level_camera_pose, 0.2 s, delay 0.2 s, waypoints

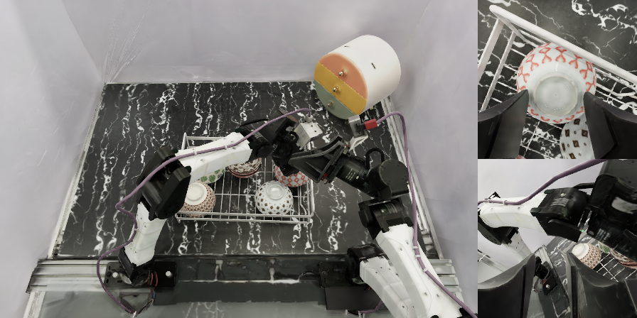R 125 630 389, -85 -18 50, 28 65 71, 35. L 153 844 507, 66 71 25, 38 -3 -93, 61. Camera 960, -1 85 52, 100 2 0
R531657347415482550528565571035 L538711377566571525538497407061

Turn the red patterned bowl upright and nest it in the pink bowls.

R531657347415483550528565571036 L538712376565572524538497407045
